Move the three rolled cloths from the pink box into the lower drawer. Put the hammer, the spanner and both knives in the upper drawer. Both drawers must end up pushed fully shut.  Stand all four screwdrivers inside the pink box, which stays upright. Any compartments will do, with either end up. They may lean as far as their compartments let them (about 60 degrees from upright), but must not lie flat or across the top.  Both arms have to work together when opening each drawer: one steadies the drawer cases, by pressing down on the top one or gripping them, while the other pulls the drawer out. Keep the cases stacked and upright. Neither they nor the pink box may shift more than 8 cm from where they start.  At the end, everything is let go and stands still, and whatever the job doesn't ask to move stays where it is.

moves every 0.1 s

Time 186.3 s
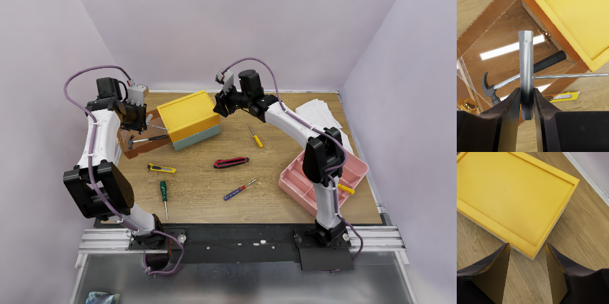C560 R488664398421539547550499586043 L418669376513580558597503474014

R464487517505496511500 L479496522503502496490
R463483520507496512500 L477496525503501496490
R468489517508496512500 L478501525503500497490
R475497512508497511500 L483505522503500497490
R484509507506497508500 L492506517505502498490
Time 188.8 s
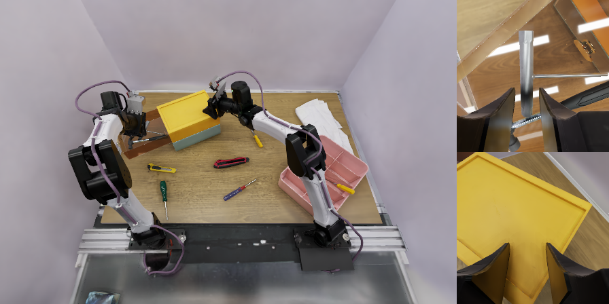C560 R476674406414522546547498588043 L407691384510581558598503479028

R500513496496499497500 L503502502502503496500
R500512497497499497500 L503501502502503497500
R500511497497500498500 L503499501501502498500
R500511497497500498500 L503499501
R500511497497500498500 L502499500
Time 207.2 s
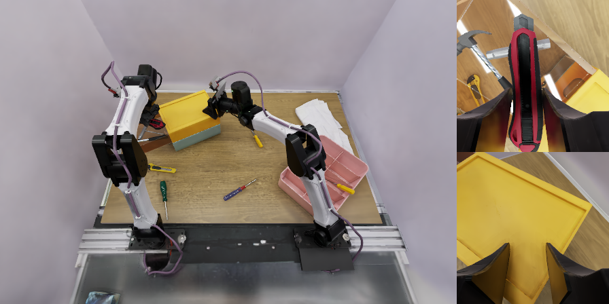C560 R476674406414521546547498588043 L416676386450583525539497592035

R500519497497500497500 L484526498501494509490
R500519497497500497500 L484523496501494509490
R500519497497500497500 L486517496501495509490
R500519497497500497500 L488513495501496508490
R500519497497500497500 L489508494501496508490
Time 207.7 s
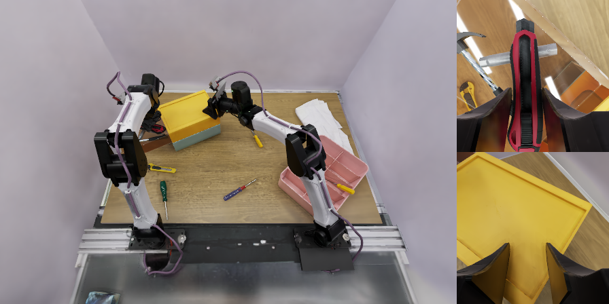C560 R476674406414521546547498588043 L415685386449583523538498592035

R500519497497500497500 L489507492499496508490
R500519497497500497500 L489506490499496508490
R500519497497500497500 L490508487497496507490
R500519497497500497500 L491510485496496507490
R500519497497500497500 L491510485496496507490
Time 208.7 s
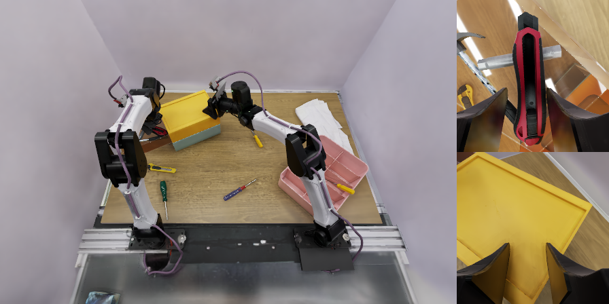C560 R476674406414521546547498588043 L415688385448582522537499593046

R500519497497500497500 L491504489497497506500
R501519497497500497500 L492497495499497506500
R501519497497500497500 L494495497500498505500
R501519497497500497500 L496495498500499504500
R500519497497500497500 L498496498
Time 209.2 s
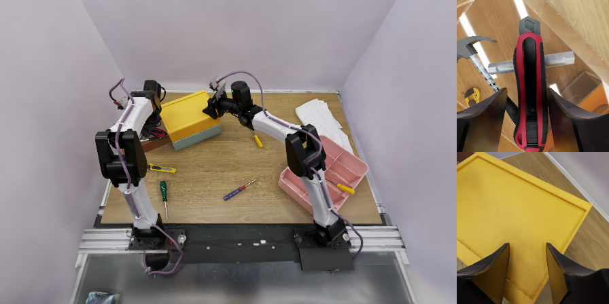C560 R476674406414521546547498588043 L412689383443580520535502594047

R500519497497500497500 L500497498
R500519497497500497500 L501498499
R500519497497500497500 L501498499
R500519497497500497500 L501498499
R500519497497500497500 L501498499
R500519497497500497500 L501498499
R500519497497500497500 L501498499
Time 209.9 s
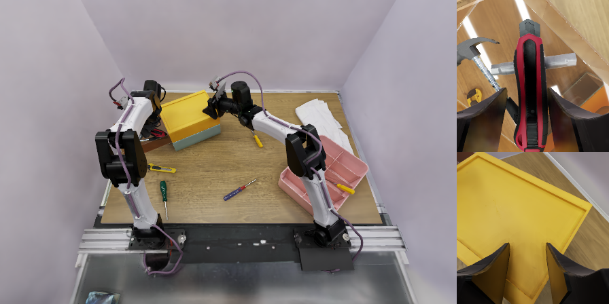C560 R476674406414521546547498588043 L412689383442579519535503594047

R500519497497500497500
R501519497497500497500
R501519497497500497500 L500498500
R500519497497500497500 L500498501
R500519497497500497500
R501519497497500497500
R500519497497500497500
R500519497497500497500
R501519497497500497500 L501485495498500499500
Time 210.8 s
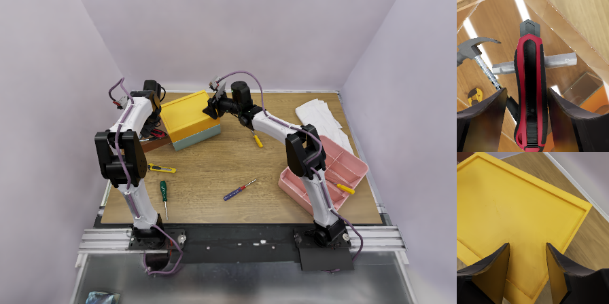C560 R476674406414521546547498588043 L412688382442579519535503594047

R500519497497500497500 L502470488495500499500
R500519497497500497500 L502456493498499499500
R500519497497500497500 L502448500502499499500
R500519497497500497500 L506456492505497498500
R501519497497500497500 L510466481506496497500
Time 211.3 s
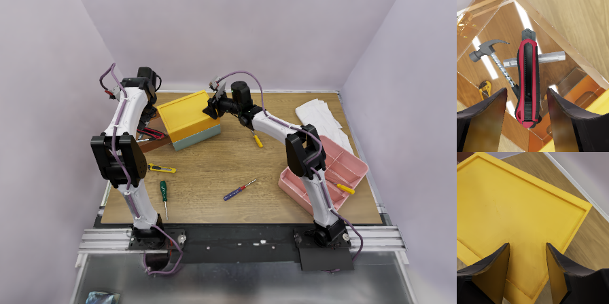C560 R476674406414521546547498588043 L412673381442579520534501594047

R501519497497500497500 L515477468506495497500
R501519497497500497500 L520482462507495497500
R500519497497500497500 L521490463505495497500
R500519497497500497500 L520498464505495497500
R501519497497500497500 L519505464505494498500
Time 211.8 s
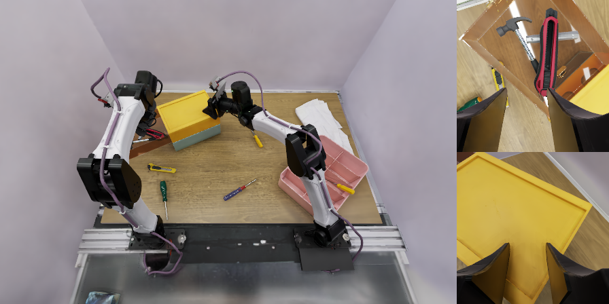C560 R476674406414521546547498588043 L419665366443579524530492595047

R501519497497500497500 L518510464504494499500
R500519497497500497500 L518515468507494500500
R501519497497500497500 L516521471509494500500
R501519497497500497500 L510522480507494501500
R500519497497500497500 L507527491508494501500
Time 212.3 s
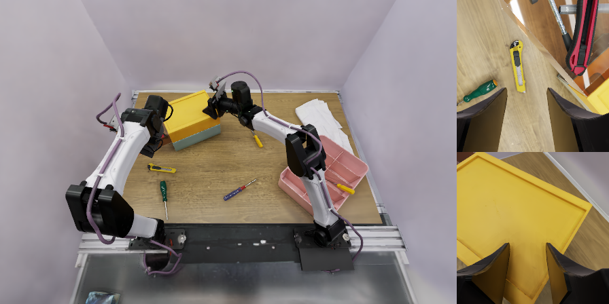C560 R476674406414521546547498588043 L425670351444579526527488596047

R500519497497500497500 L506533501510494502500
R500519497497500497500 L505535502508495502500
R500519497497500497500 L502536505506495502500
R500519497497500497500 L499530510506494501500
R501519497497500497500 L497531510504494502500
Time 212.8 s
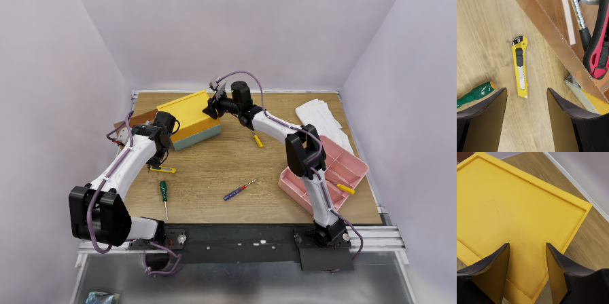C560 R476674406414521546547498588043 L427683348442577527522482596047

R501519497497500497500 L497530508502495502500
R500519497497500497500 L497526508501496502500
R500519497497500497500 L496525506499496502500
R501519497497500497500 L496522505497496502500
R501519497497500497500 L496521503496496502500
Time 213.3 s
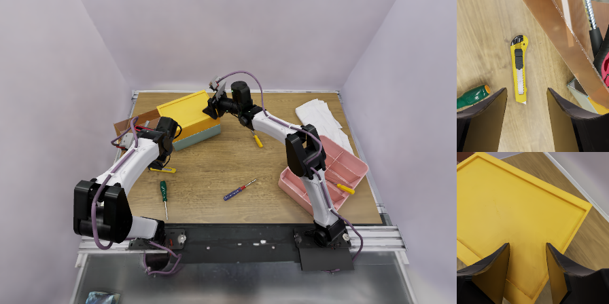C560 R476674406414521546547498588043 L427689349441577527519481596047

R500519497497500497500 L496520502496497503500
R500519497497500497500 L495520500496497503500
R500519497497500497500 L495520500495497503500
R501519497497500497500 L494520500495497503500
R500519497497500497500 L495518500495497502500
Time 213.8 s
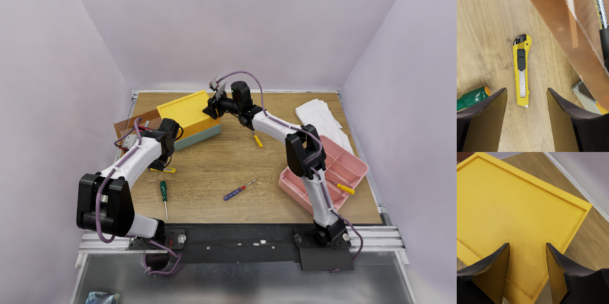C560 R476674406414521546547498588043 L427693349441577524518484597047

R500519497497500497500 L494514500496497502500
R501519497497500497500 L494512500497497502500
R500519497497500497500 L495511500497498502500
R501519497497500497500 L495511500497498502500
R501519497497500497500 L495511499497498502500
R500519497497500497500 L495510499497498502500
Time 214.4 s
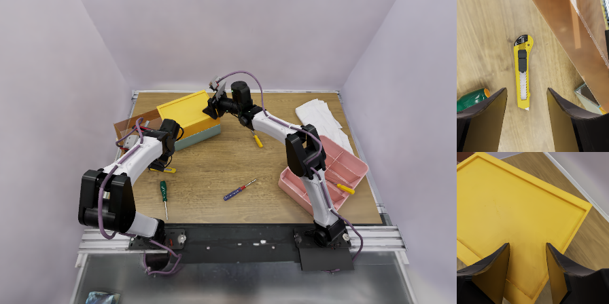C560 R476674406414521546547498588043 L427695349440577522517485597047

R500519497497500497500 L496506499498498502500
R501519497497500497500 L497502500
R501519497497500497500
R501519497497500497500
R500519497497500497500
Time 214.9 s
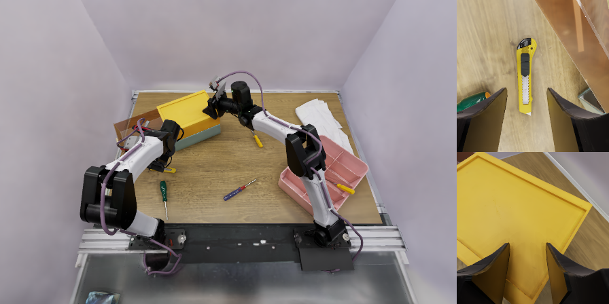C560 R476674406414521546547498588043 L425696348438576520515487598047

R500519497497500497500
R501519497497500497500
R501519497497500497500 L499512508503500499500
R501519497497500497500 L498525515506500499500
R500519497497500497500 L498535511505501499500
R500519497497500497500 L500538506502501500500
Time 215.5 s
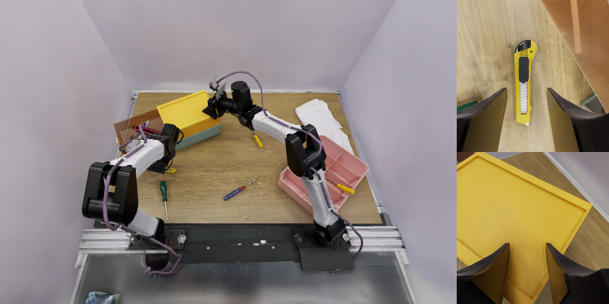C560 R476674406414521546547498588043 L424702349438576520514485598047

R500519497497500497500 L502529506
R501519497497500497500 L503522507
R501519497497500497500 L502519503500502500500
R501519497497500497500 L502519499
R500519497497500497500 L502514498
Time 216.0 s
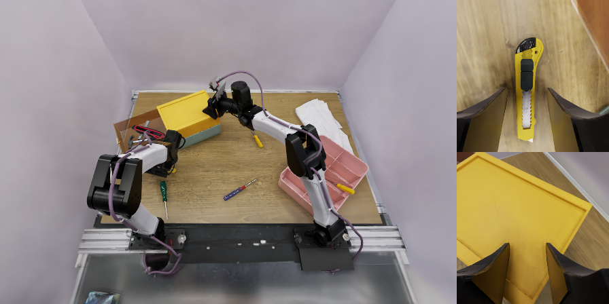C560 R476674406414521546547498588043 L424712350438575521514484598047

R500519497497500497500 L502510498
R501519497497500497500 L503511497497502499500
R501519497497500497500 L504511496497502498500
R500519497497500497500 L504511496497502498500
R500519497497500497500 L504511496497502498500
R501519497497500497500 L504511496497502498460
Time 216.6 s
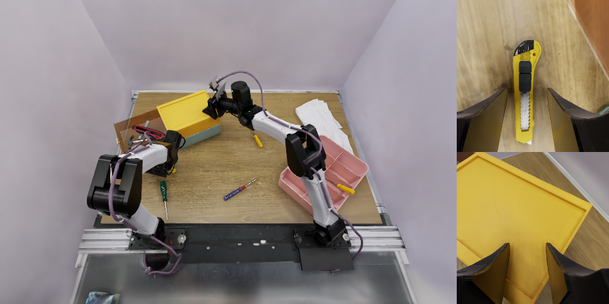C560 R476674406414521546547498588043 L424712350437574522514484598041

R501519497497500497500 L504511496497502498460
R500519497497500497500 L504510497497502498466
R500519497497500497500 L505509498497502498479
R501519497497500497500 L505509498497502498479
R500519497497500497500 L505509497497502498479
R500519497497500497500 L505509497497502498490
R500519497497500497500 L505509497497502498490
R500519497497500497500 L505498486494501498490
R501519497497500497500 L505486475491501499490
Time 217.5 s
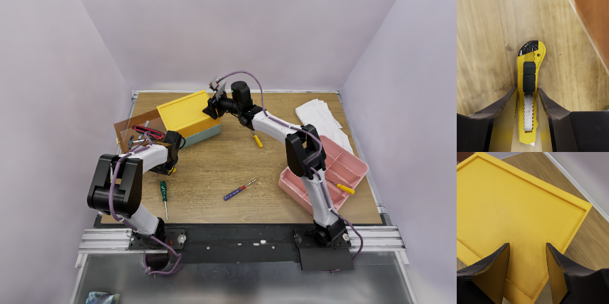C560 R476674406414521546547498588043 L423712350436574521514484598023

R501519497497500497500 L508471471491501499490
R501519497497500497500 L510455469493501499490
R500519497497500497500 L513448485501501497490
R500519497497500497500 L514447498506501496490
R501519497497500497500 L511463501505501496490
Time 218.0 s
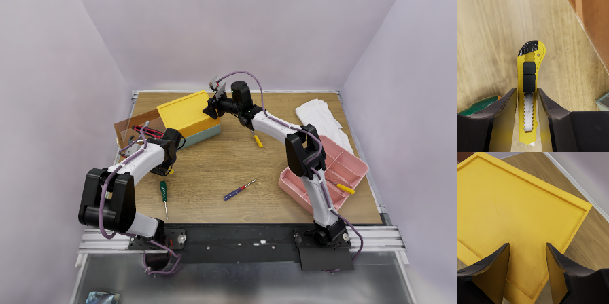C560 R476674406414521546547498588043 L425700343436575519514488598023

R501519497497500497500 L509478499502501497490
R500519497497500497500 L508486498
R501519497497500497500 L508487500502501497490
R501519497497500497500 L508487502503501497490
R501519497497500497500 L508487503503501497490
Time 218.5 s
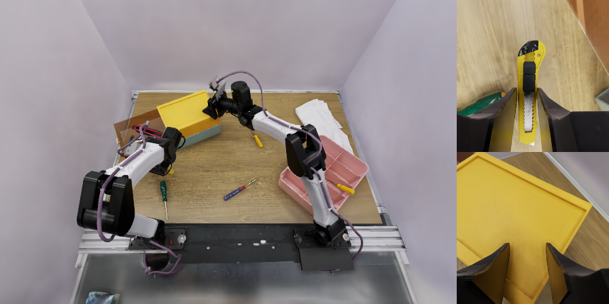C560 R476674406414521546547498588043 L425699342436575518515489598023

R501519497497500497500 L507488503503501497490
R500519497497500497500 L504491503503500498490
R500519497497500497500 L502496500
R500519497497500497500
R500519497497500497500
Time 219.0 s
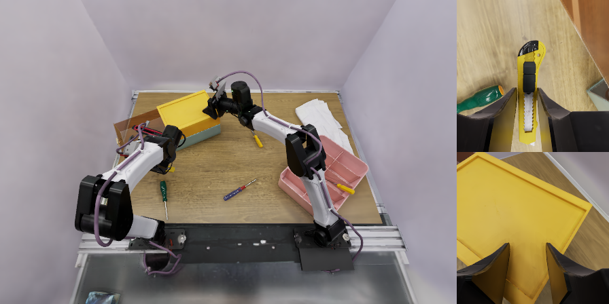C560 R476674406414521546547498588043 L427696343438576520515486598023

R501519497497500497500
R501519497497500497500
R501519497497500497500
R501519497497500497500 L497485489496499503490
R500519497497500497500 L495469477493498505490
R500519497497500497500 L494448483497498505490
R501519497497500497500 L491434491501498504490
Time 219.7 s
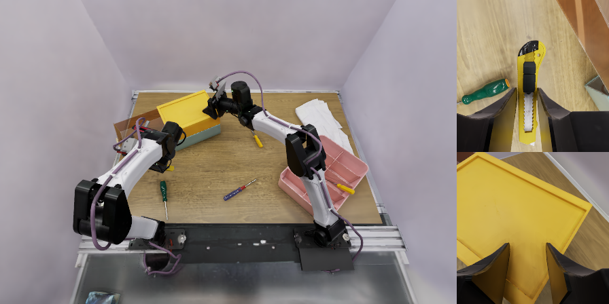C560 R476674406414521546547498588043 L428686341438576519514487598023

R501519497497500497500 L484434502501501504490
R500519497497500497500 L479441509498505504490
R500519497497500497500 L474460517495508503490
R500519497497500497500 L472474523494510501490
R501519497497500497500 L477487527493511499490
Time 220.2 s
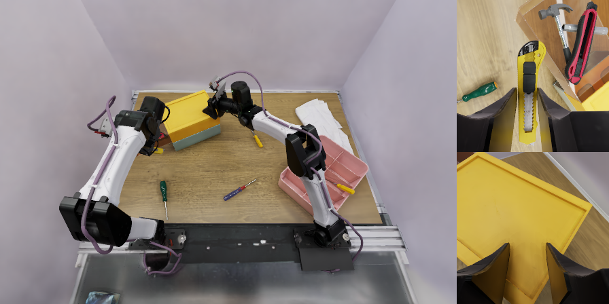C560 R476674406414521546547498588043 L421664348439575525516481597023

R500519497497500497500 L479498534493511496490
R501519497497500497500 L479502541496511495490
R500519497497500497500 L476503546497510493490
R501519497497500497500 L475506547498510493490
R500519497497500497500 L474507548499509493490
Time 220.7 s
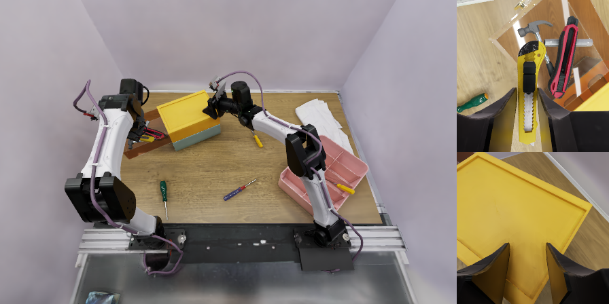C560 R476674406414521546547498588043 L413664359446581525521484597023

R500519497497500497500 L475510544499508493490
R501519497497500497500 L474512542499507494490
R501519497497500497500 L472514542500505494490
R501519497497500497500 L477516535502504496490
R501519497497500497500 L482519528503504498490
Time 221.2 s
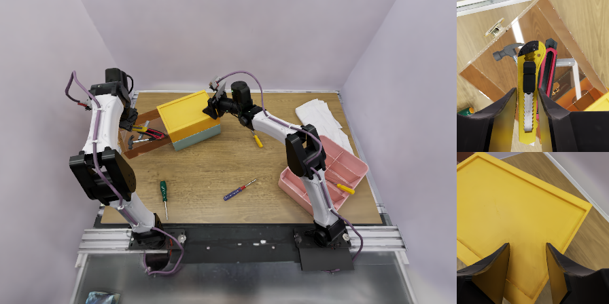C560 R476674406414521546547498588043 L403668373454585524522485596023

R501519497497500497500 L489524519504504500490
R500519497497500497500 L492528516504503501490
R501519497497500497500 L493536510502502500490
R500519497497500497500 L493532509
R501519497497500497500 L493526509503502501490
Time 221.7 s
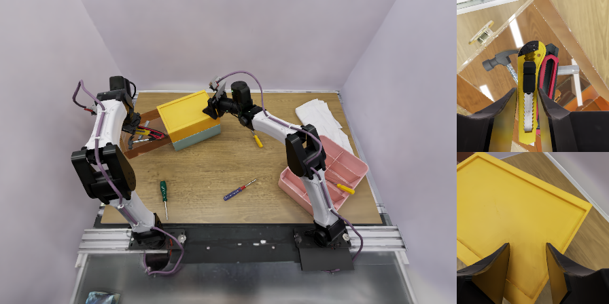C560 R476674406414521546547498588043 L403678375455586526524484596023

R501519497497500497500 L493520508503502501490
R500519497497500497500 L493517506
R501519497497500497500 L494515504501501501490
R501519497497500497500 L494515501
R501519497497500497500 L494514500499501500490
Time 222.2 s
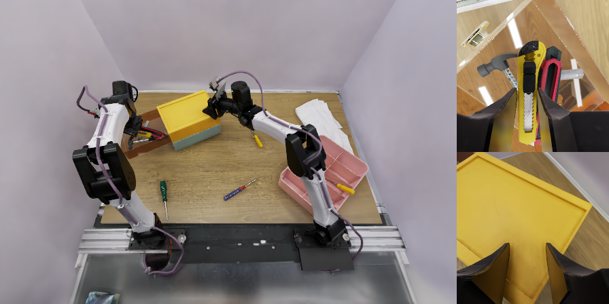C560 R476674406414521546547498588043 L403682376455585526524483596023

R501519497497500497500 L495516499
R501519497497500497500 L495516498
R500519497497500497500 L495516498
R500519497497500497500 L495513499
R500519497497500497500 L494507502
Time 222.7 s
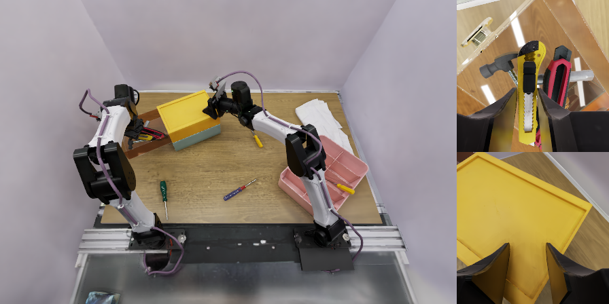C560 R476674406414521546547498588043 L403685375456586525524485596023

R501519497497500497500 L494505503501501500515
R501519497497500497500 L494506502500501500516
R500519497497500497500 L495506501500501500514
R501519497497500497500 L497506500
R501519497497500497500 L499505500
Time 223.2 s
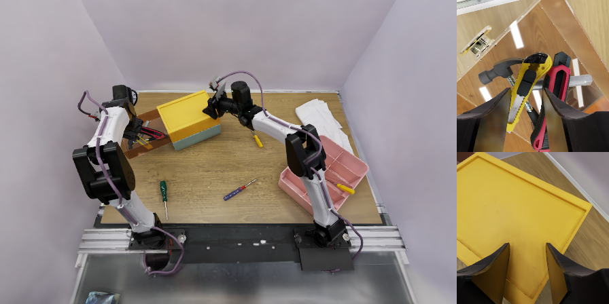C560 R476674406414521546547498588043 L402686375455586526524483596037

R501519497497500497500 L500503500
R501519497497500497500 L500502500
R500519497497500497500 L500502500
R501519497497500497500 L500502500
R501519497497500497500
R501519497497500497500 L500502500
R500519497497500497500
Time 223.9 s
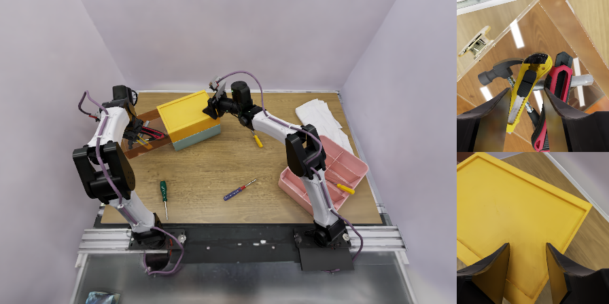C560 R476674406414521546547498588043 L402686375456586526525484595037

R500519497497500497500
R501519497497500497500
R500519497497500497500
R500519497497500497500
R501519497497500497500
R501519497497500497500
R501519497497500497500
R500519497497500497500
R501519497497500497500 L501485494498500500500
R500519497497500497500 L503471488495500499500
R501519497497500497500 L503468488495500499500
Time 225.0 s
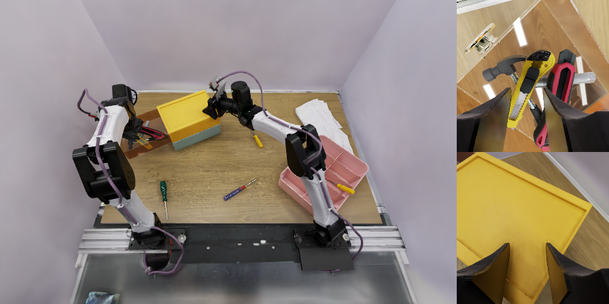C560 R476674406414521546547498588043 L402685374456587524525486596037

R501519497497500497500 L500460496499501501500
R501519497497500497500 L499461500501502503500
R500519497497500497500 L499469501501502503500
R501519497497500497500 L495473499502507506500
R500519497497500497500 L492480495500511509500
